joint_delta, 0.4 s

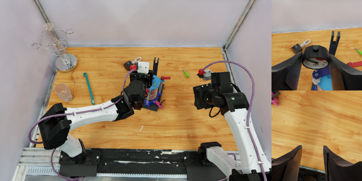R joints 6 55 59 -59 -5 -8, 218 -270 201, 55 15 -82, 26 -96 0, 38. L joints -61 88 59 33 -53 3, 332 -4 292, 99 -13 1, -13 -99 0, 44. Camera -163 7 962, 50 3 -86, 2 -100 -2

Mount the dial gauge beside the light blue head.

R500500500500500500501 L498498496491502493456
